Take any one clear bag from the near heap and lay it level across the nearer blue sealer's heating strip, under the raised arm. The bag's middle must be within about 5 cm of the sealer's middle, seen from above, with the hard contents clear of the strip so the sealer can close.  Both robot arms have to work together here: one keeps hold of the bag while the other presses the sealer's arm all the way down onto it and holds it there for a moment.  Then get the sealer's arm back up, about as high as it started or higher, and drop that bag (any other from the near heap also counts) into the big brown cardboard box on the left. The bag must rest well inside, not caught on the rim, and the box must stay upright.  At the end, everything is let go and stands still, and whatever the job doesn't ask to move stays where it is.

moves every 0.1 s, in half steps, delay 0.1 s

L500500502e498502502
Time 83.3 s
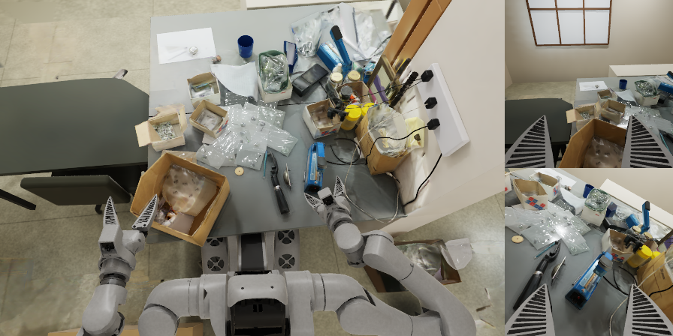C567 R566778351494566575585465538118e628741242 L415726322494536593600501506119e436738180

L500498506502502498500e492506504
L502494510504504496500e484514509
L499488516508504494500e475520515
L497490522508504494500e467526521
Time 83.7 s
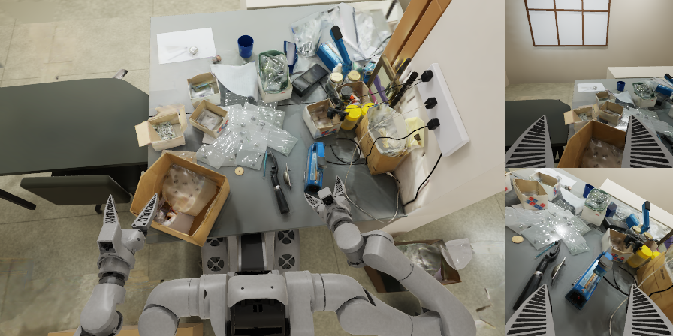C567 R566778351494566575585465538118e628741242 L415725324497534594600499504119e433739181

L497488528508504492500e457530526
L499488534510506492500e450532534
L502490540510508490500e448538542
L504492546508508490500e442538549
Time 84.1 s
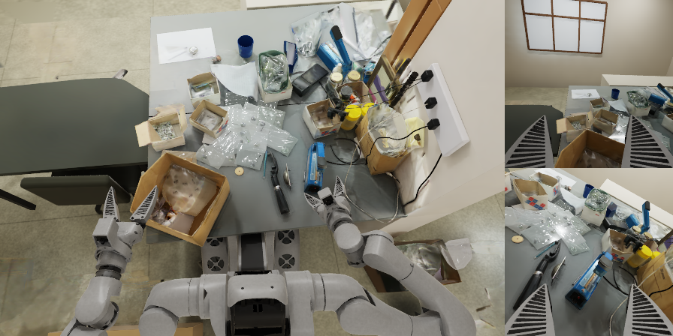C567 R566778351494566575585465538118e628741242 L415724330502529596600492500119e425745187

L506494552508510492500e440536555
L509498558508510492500e441538563
L515502563506510492500e441536571
L521506567504512496500e439530577
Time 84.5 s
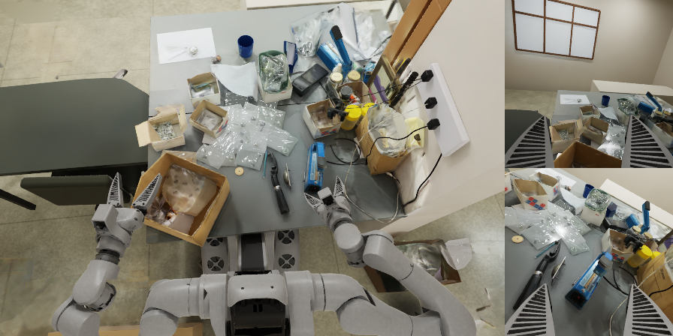C567 R566778351494566575585465538118e628741242 L417725342511524596598484492119e413752199

L527512571502512498500e438524581
L533516574498510500500e442518586
L537520574498510502500e444512590
L541524572496512506500e452510590
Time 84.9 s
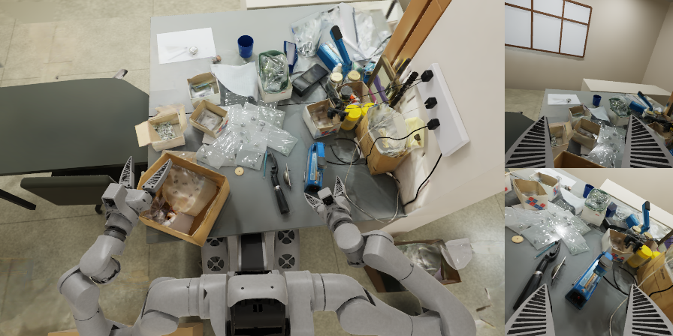C567 R566778351494566575585465538118e628741242 L424730357520524595597482485119e401757215

L541530570494510508500e456504590
L541532568495508512500e460498586
L541536564493508514500e466494583
L540538558491508514500e468488581
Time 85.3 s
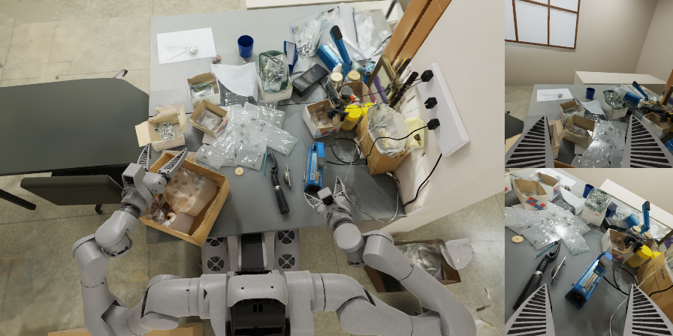C567 R566778351494566575585465538118e628741242 L434738371526531592596486478119e393758232

L530538553493506516500e475486573
L526540547495504518500e479484565
L522540541493502518500e481482559
L516536535493502518500e484480555
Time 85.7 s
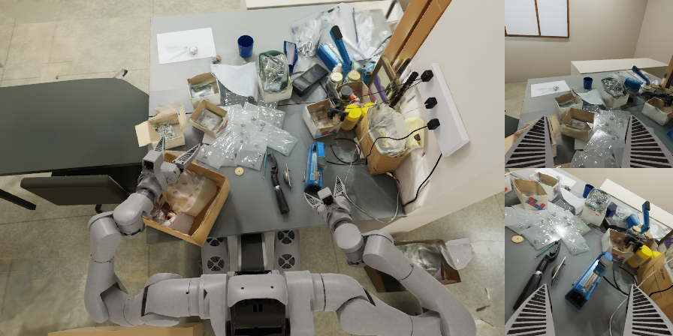C567 R566778351494566575585465538118e628741242 L440747380526538589596493474119e388756245

L511530530495502518500e488482548
L505528526497500516500e490484538
L501522520497500512500e493488528
L499514514498500508500e495490520
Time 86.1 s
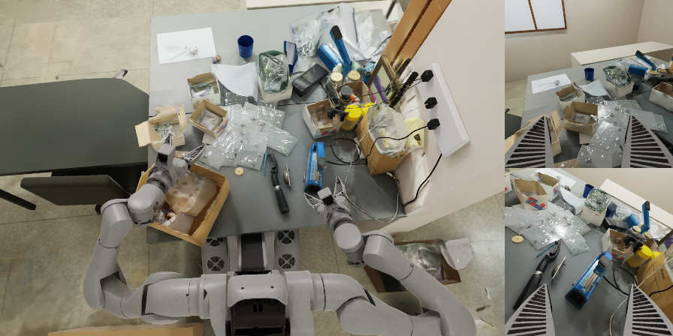C567 R566778351494566575585465538118e628741242 L444756386522546586596504473119e386752256

L498506510500500506500e497494514
L498502506e498496506
hold
hold
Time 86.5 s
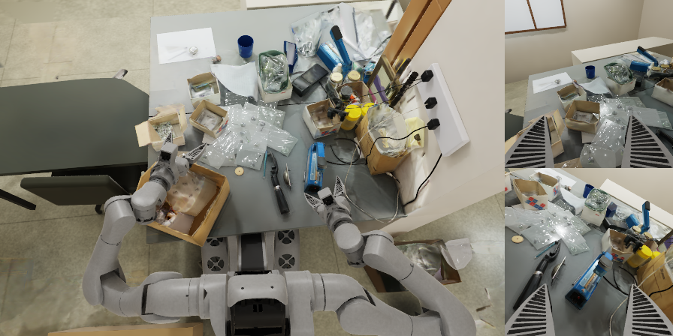C567 R566778351494566575585465538118e628741242 L444757388521547586596507473119e385751258

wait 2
L500502506500500498500e500500504
L503508520498498492500e503506512
L508516538495498484500e511514528
L513522559493496478500e516520543
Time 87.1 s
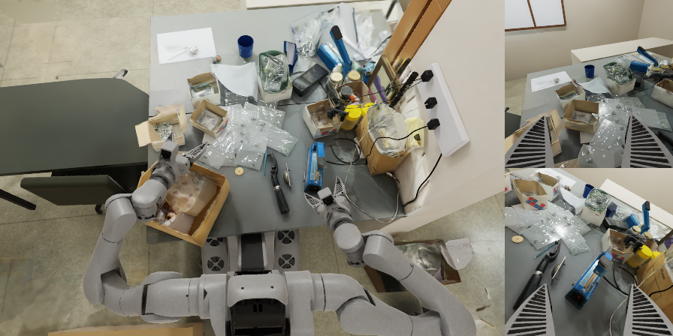C567 R566778351494566575585465538118e628741242 L445759390522547585596503473119e386752260

L523530577491496472500e524524557
L538538590489498468500e529526567
L556548599487498467500e537526580
L573558605487500471500e544520590
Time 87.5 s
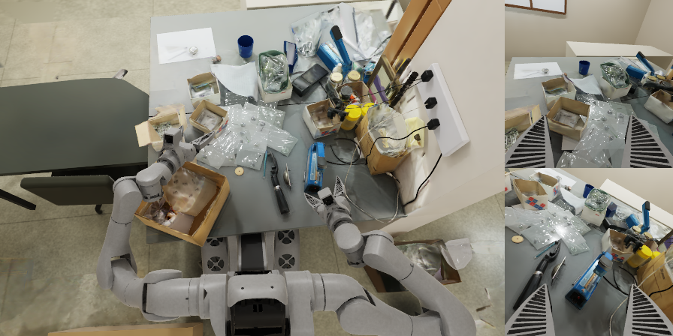C567 R566778351494566575585465538118e628741242 L452770406531550581595482475119e391756272

L593566606487504475500e552514598
L614574601487506479500e557504605
L630578592487508487500e563492609
L635578582488512497500e569480609
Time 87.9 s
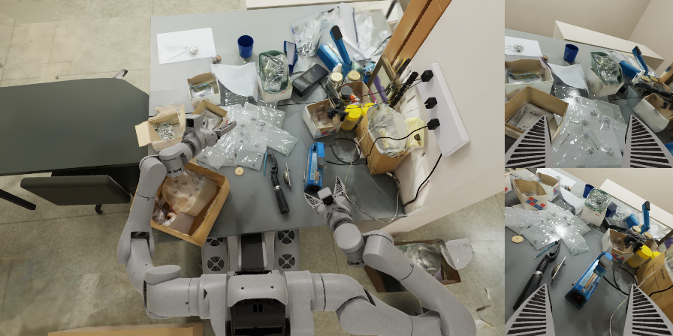C567 R566778351494566575585465538118e628741242 L470786423540553575591466475119e400759289

L633574570492514504500e571470605
L624570559495516512500e574460595
L604566551499516518500e574452587
L586556546503516522500e571448577
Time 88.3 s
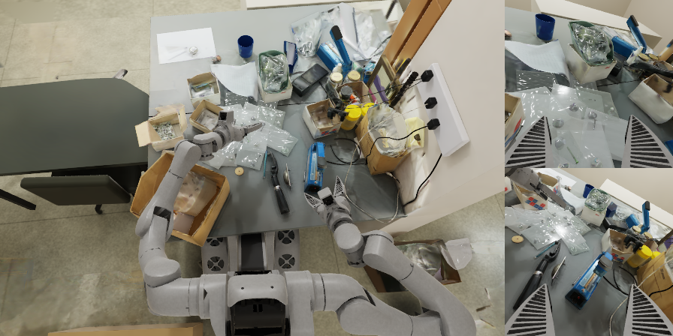C567 R566778351494566575585465538118e628741242 L499809436545562564589470467119e416753312

L560546543507516526500e567446565
L538532542509514526500e560448555
L520520539509512524500e552452542
L508510534509510522500e543458532
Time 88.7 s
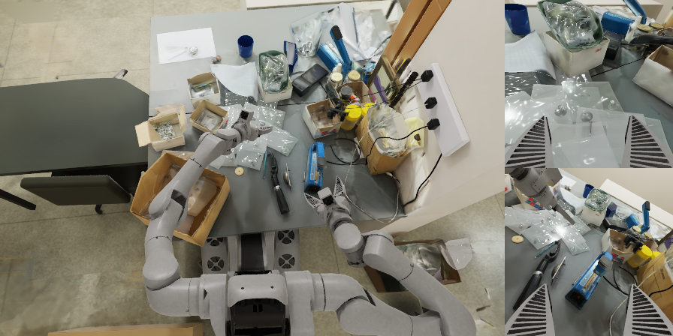C567 R566778351494566575585465538118e628741242 L510822443539568562589488456119e429743324

L503502528507508516500e533468521
L501496520506504508500e519480513
L504494508e508492504
L504494502
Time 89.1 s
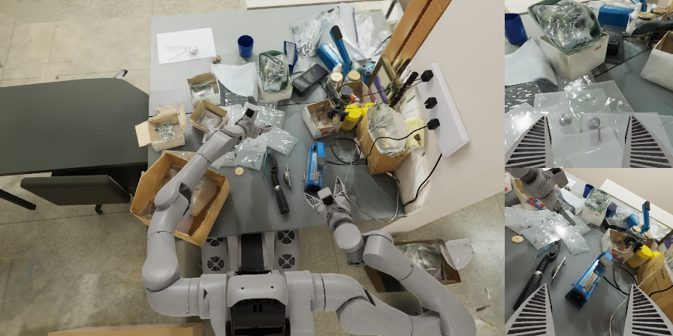C567 R566778351494566575585465538118e628741242 L510823447535570563588500452119e435738328

L504496500
L504496500
L504496500
L504498500
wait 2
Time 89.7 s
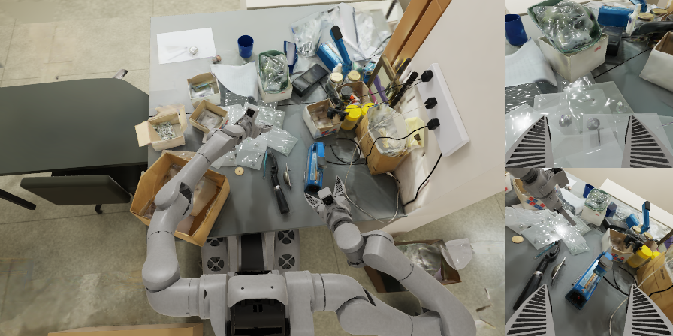C567 R566778351494566575585465538118e628741242 L511823447535569563587500452119e435738328

hold
hold
R500500500500500500470 L504506504500500500466
R500500500500500500470 L508512506500500500466
R500500500500500500488 L510514506500502502485
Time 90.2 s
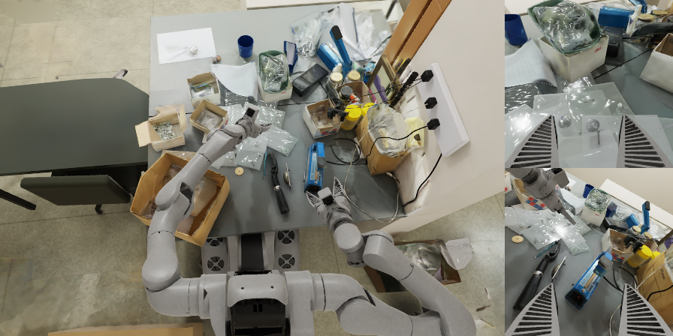C567 R566778351494566575585465538093e628740242 L511823448535569563588499452090e436737328

Re509468488 L508512504
R500500500500500500472e511462484 L508510506500500502468
R494512492496500500472 L508512504500500502467
R500500500500500500488 L508512504500502502485
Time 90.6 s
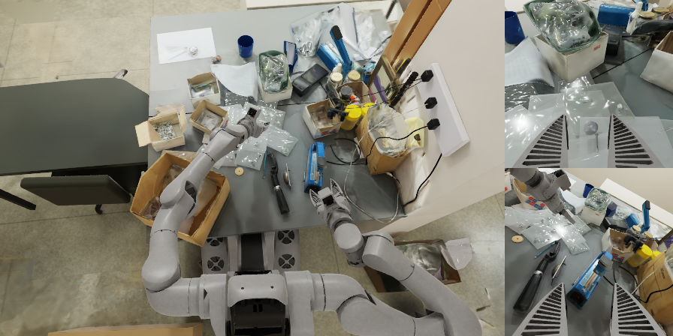C567 R566778351495567574586465538064e629737241 L513826449535570563588499452056e440736329

L506512504
R502496504e507472488 L504510504
Re508468490 L504508502
R496506494498498500472 L502508500
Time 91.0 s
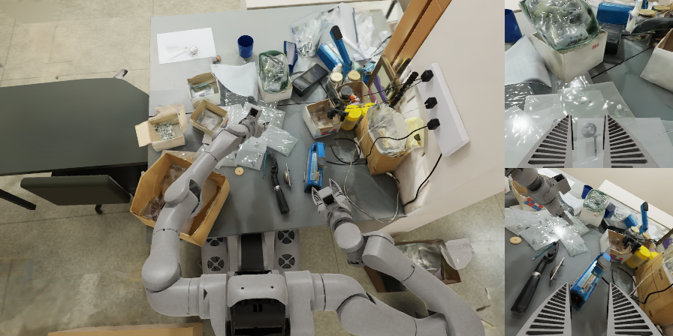C567 R567778351495566575586465538057e630735240 L514827450535570562588499452048e443735330

R500498502502500500472 L500510500
R502496502502500500488 L498512500
L498510500
Re506478498 L498508500
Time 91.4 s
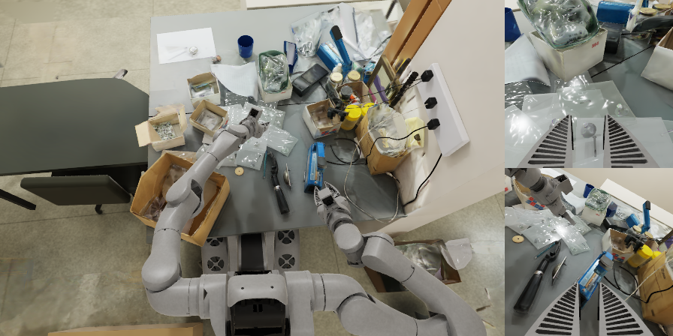C567 R566778351494567574586465538028e630734239 L515828450535570562588499452048e444735330

Re506478498 L498508500
R496506496 L498508500
L498508500
L498508500
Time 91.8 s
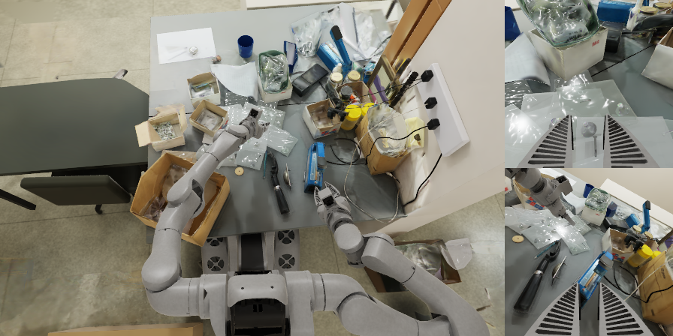C567 R566778351494567574586465538028e630732238 L514830451535570562588499452048e445735330

R500498502500500500472 L498508500
R500498502500500500472 L498508500
R500500500500500500490 L498508500
L498508500
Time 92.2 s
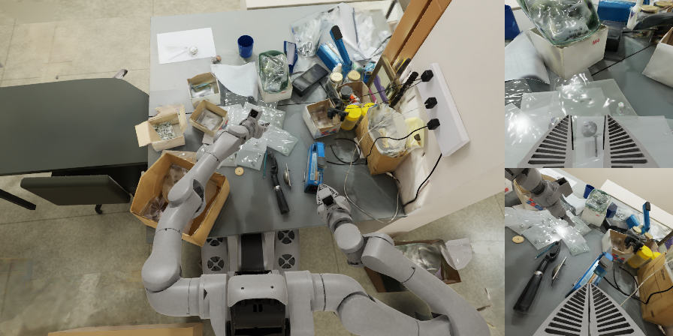C567 R566778351494566575585465538000e630731238 L514831451535570562588499452048e446735330

L498508498
L500508498
L498506498
L498506498
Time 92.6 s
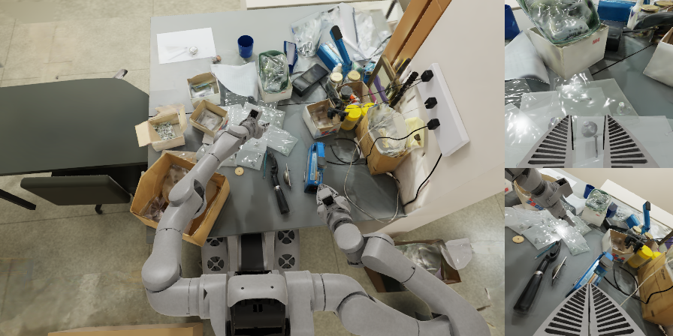C567 R566778351494566575585465538000e630731238 L515831451535570563588499452048e446735330

L498506498
L498506498
hold
hold
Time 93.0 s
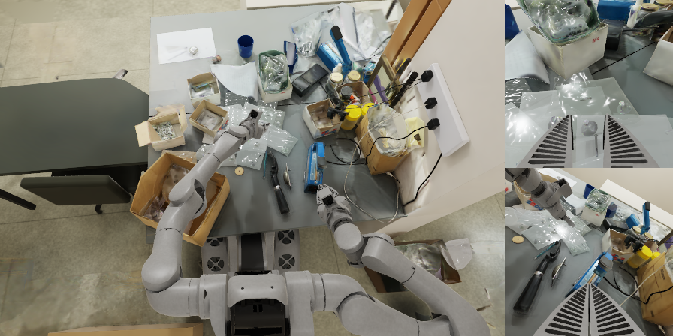C567 R566778351494566575585465538000e630731238 L514831451535570562587500451048e447735330

hold
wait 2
L500502500500500500460
L500500500500500500460
L498500500500500500471
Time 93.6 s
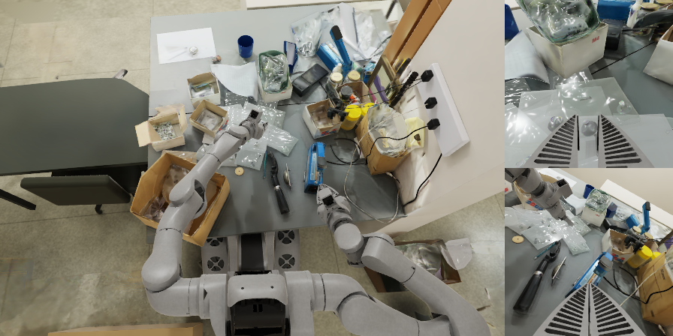C567 R566778351494566575585465538000e630731238 L514832451535570563587500451029e447735330

L498500500500500500473
L498502500500500500473
L500502498500500500473
L500490498
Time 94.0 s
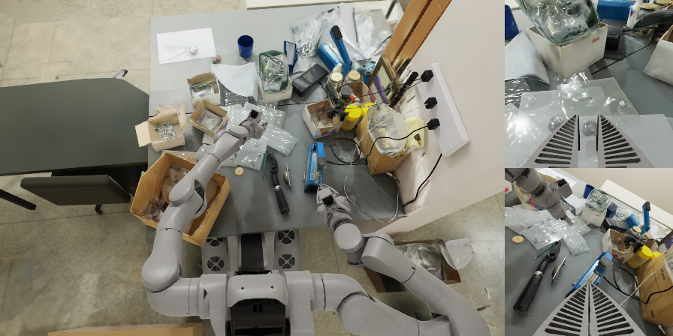C567 R566778351494566575585465538000e630731238 L514832451535570563587500451027e447735330

L498476500
L498470500
L500468502
L500466502
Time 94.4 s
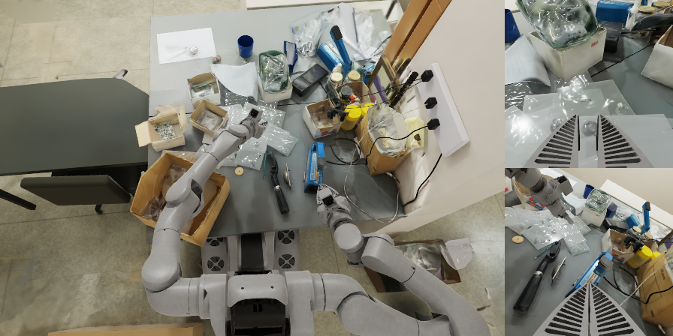C567 R566778351494566575585465538000e630731238 L514828450535570562587500451027e444735330

L500464504
L500478504
L500488504
L502492502
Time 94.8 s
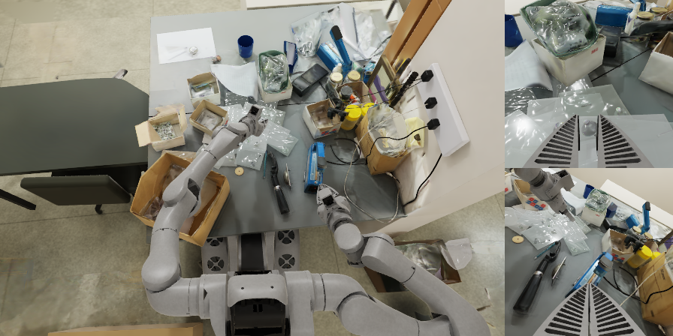C567 R566778351494566575585465538000e630731238 L514824450535570562587500451027e442734330

L502492502
L502492502
L502494502
L500496502
L500496502
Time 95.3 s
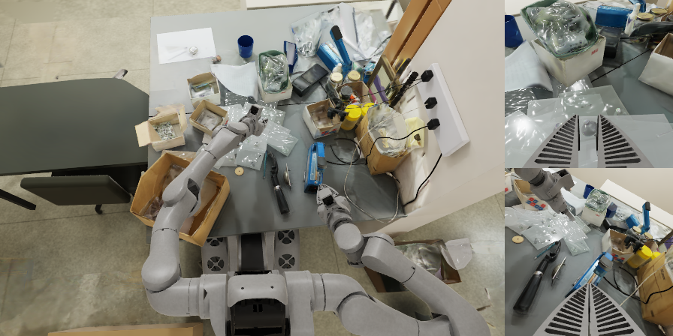C567 R566778351494566575585465538000e630731238 L514824450535570562587500451027e441734330

hold
hold
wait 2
L504496500e498502500
L512482503504498498490e492504498
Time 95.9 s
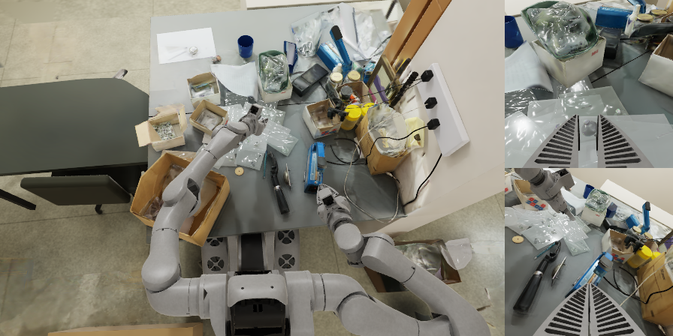C567 R566778351494566575585465538000e630731238 L514823451535570563587500451027e441734330

L524470499510498498490e484506495
L534460492512498497490e478508495
L539454482512498495490e472508493
L544456464510498494490e468510493
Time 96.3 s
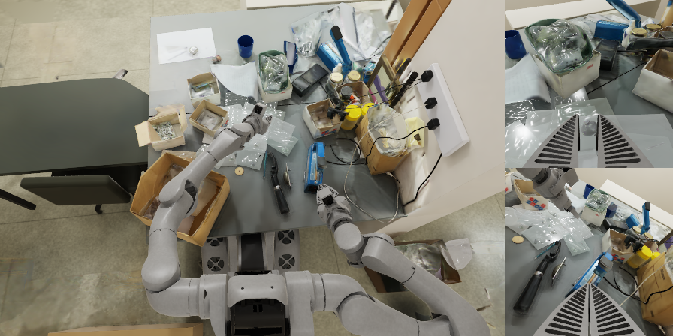C567 R566778351494566575585465538000e630731238 L519816451535566567588501453027e439735330

L545462444506496494490e466510491
L541474424502496494490e464510488
L534490407498498494490e462510488
L525504395494498496490e463508486
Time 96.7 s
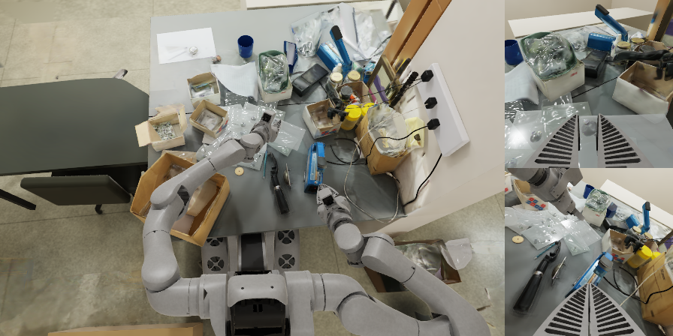C567 R566778351494566575585465538000e630731238 L529808437536561570590498456027e432736328

L513514390492496500490e469508487
L505520392490496502490e472508489
L500522400488498501490e476506489
L497520422490500502490e480504491
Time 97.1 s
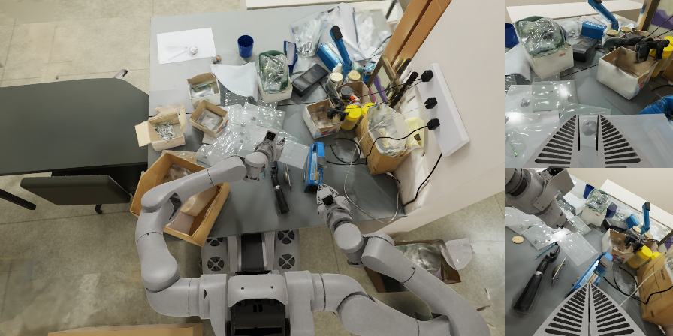C567 R566778351494566575585465538000e630731238 L531810415535566567591495458027e426737326

L498514452494500502490e488504493
L499510480e496504498
L500508492
L500506494
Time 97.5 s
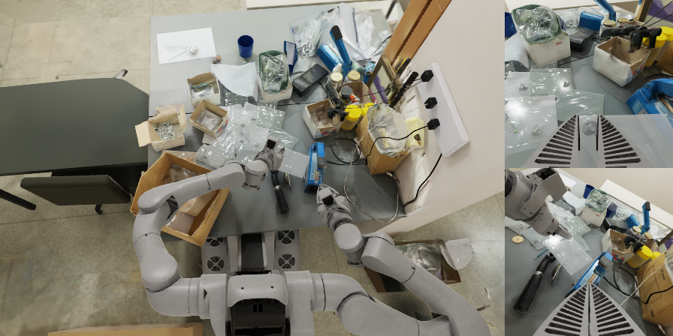C567 R566778351494566575585465538000e630731238 L531812407534568565591494459027e424738325

L502506494
L502506494
L502506496
L502504496
hold
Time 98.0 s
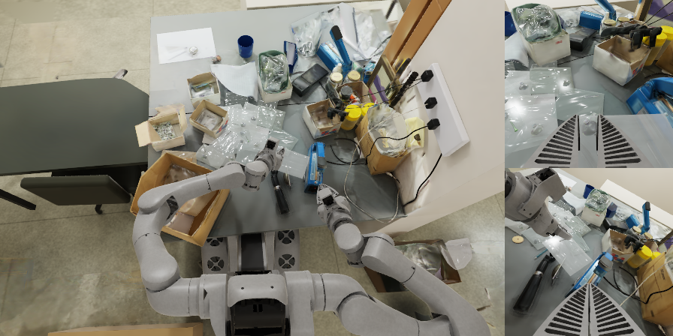C567 R566778351494566575585465538000e630731238 L531812407534568565591494459027e424738325

hold
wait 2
L514498495500502498490e504496504
L549496482496504494490e521484515
L589486468494508490490e545464530
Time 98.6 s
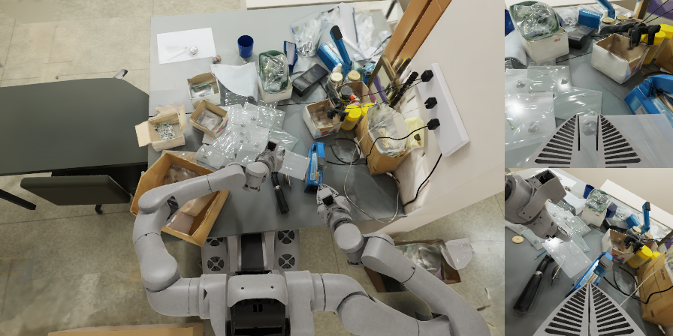C567 R566778351494566575585465538000e630731238 L531813406534569564591494458027e424738325

L614480461495510488490e564444539
L616478461494510490490e578428539
L599480472498506494490e589416536
L570484493504502500490e593410528
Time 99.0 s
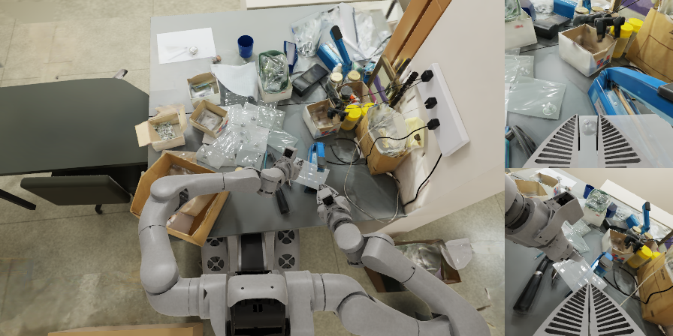C567 R566778351494566575585465538000e630731238 L552815395543571556587484454027e436729331

L539484520508496504490e589408516
L510480544512492507490e582412508
L489478558516492507490e568424499
L479476559516492507490e550442496
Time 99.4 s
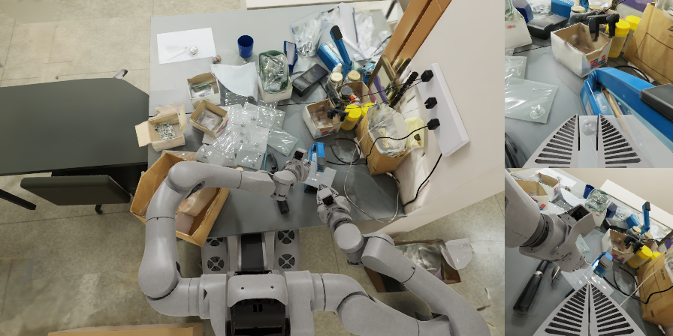C567 R566778351494566575585465538000e630731238 L558817396538571559589489456027e454712335

L486476545512494505490e530464495
L499480522506498500490e512482499
L504490508
L502494504
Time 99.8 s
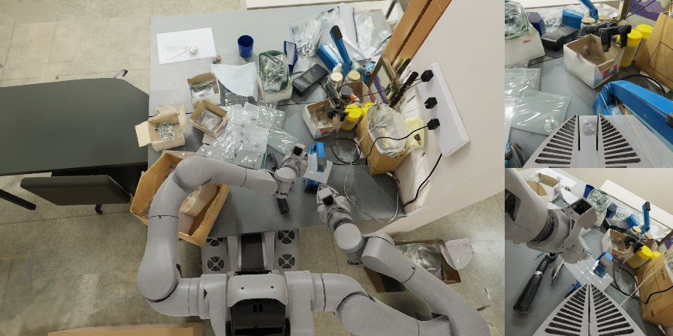C567 R566778351494566575585465538000e630731238 L556815402534568565591494459027e460705335

L502496504
L500496504
L500496504
hold
hold
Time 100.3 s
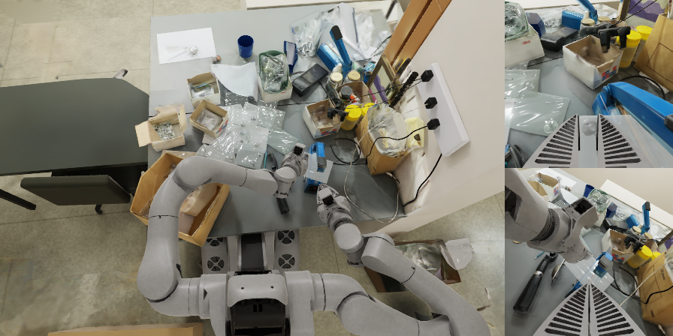C567 R566778351494566575585465538000e630731238 L556814402534568565591494459027e461705334

L500504502e502504500
L500516502e504510500
L500522498e504514498
L502512496e502510500
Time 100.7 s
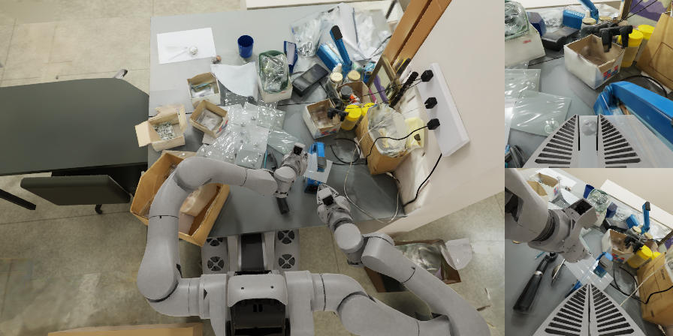C567 R566778351494566575585465538000e630731238 L556815403534568565591494459027e461705334

L504502498
hold
hold
L504500498
L504500498
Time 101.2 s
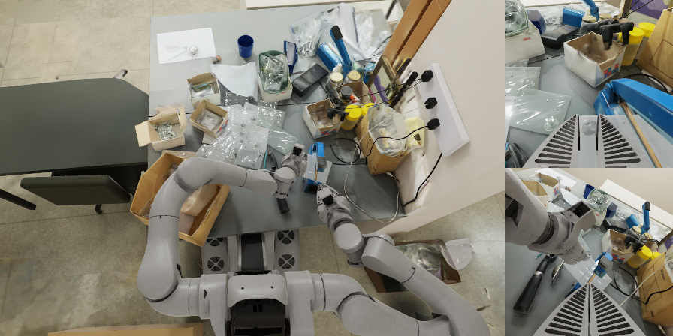C567 R566778351494566575585465538000e630731238 L555817403534568565591494459027e461706334

hold
hold
hold
R502504506498502504500e502502508
R507510526493506514500e499512518
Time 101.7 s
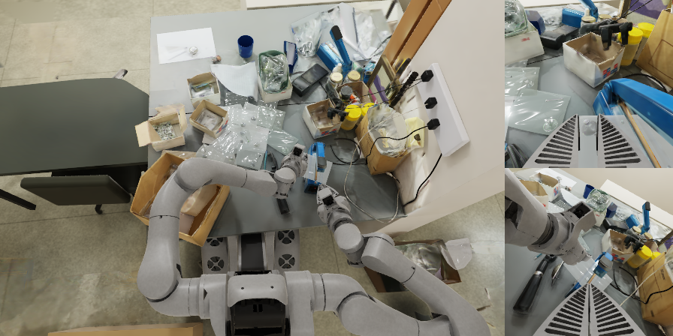C567 R566778351494566574586465538000e630732239 L556817403534568565591494459027e461707334

R508516552489510526500e499526534
R513510577488514536500e498534548
R512498595488514544500e496534556
R512486603490514548500e495532564
